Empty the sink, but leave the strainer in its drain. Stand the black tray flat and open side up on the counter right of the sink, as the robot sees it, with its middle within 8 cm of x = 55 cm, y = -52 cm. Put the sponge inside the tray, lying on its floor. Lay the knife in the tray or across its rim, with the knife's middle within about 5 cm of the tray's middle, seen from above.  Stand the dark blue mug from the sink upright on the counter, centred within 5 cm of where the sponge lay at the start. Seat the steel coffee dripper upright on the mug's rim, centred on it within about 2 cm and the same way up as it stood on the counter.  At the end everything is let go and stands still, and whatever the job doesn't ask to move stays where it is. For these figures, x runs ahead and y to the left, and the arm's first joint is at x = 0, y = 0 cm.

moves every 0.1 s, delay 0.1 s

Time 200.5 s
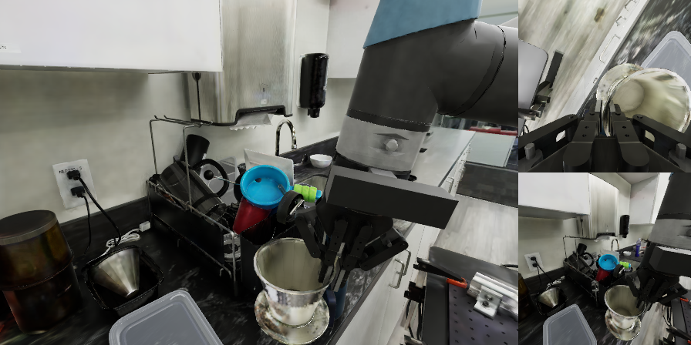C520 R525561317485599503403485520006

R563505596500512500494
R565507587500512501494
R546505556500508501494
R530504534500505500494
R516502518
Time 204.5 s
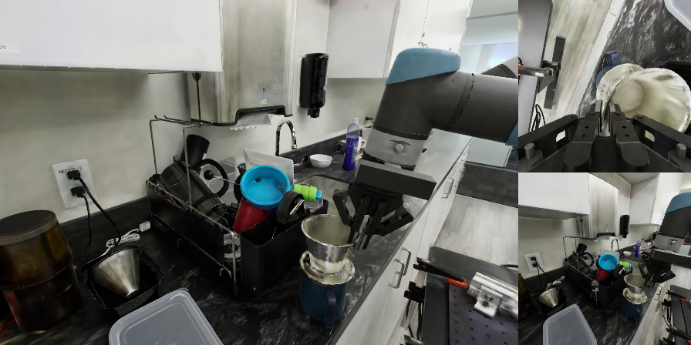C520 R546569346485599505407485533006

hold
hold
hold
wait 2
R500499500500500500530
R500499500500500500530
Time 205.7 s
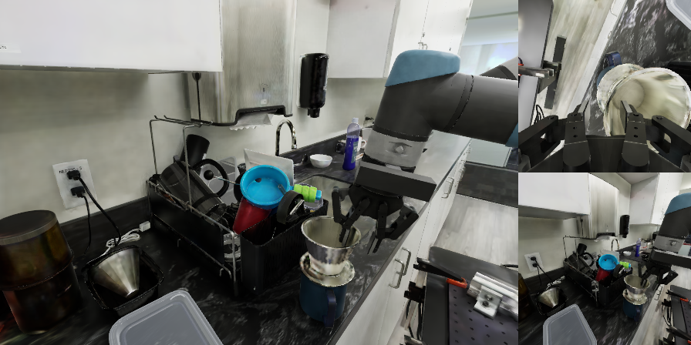C520 R546569346486599505407485533036

R515444495
R522433492
R527426490
R523441492
R516458494
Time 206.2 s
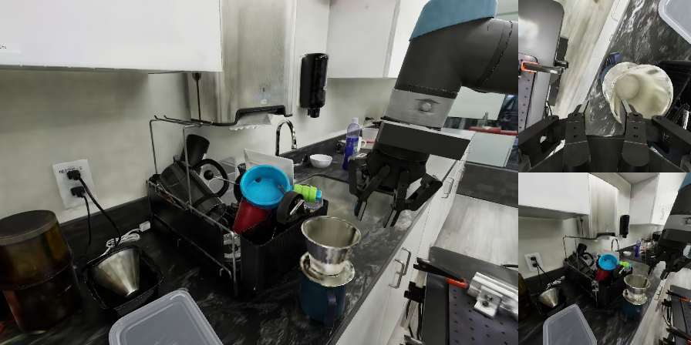C520 R551553344485599505407484532036

R510475497
R505486499
R502493500
R500495501
R499497501
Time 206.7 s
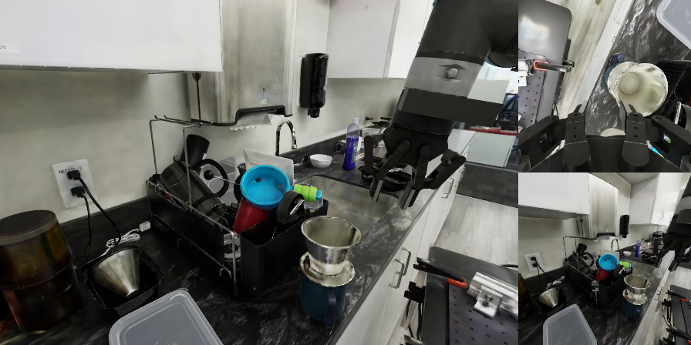C520 R554545343485599505407484532036

hold
hold
hold
hold
hold
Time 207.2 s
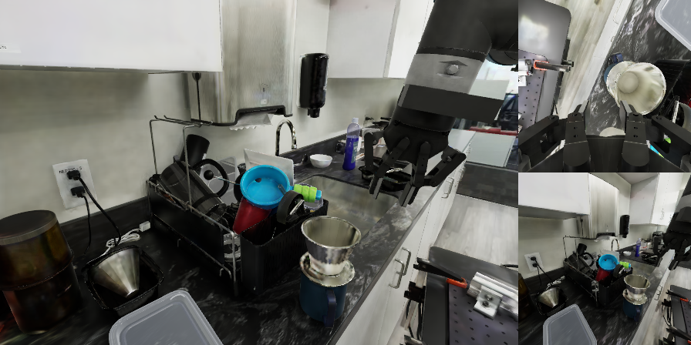C520 R554544343485599506407484532036

hold
hold
hold
hold
hold
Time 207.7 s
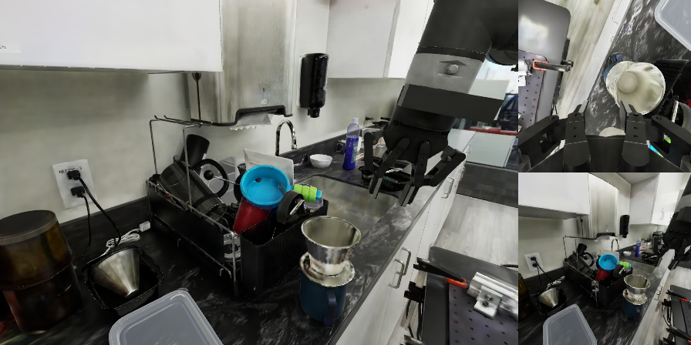C520 R554544343485599506407483532036

hold
hold
hold
hold
hold
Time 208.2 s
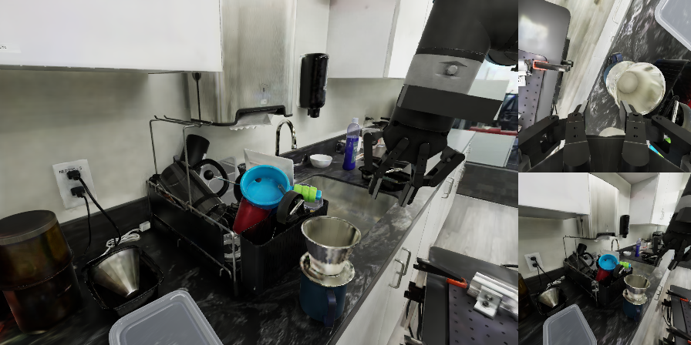C520 R554544343485599506407484533036

done
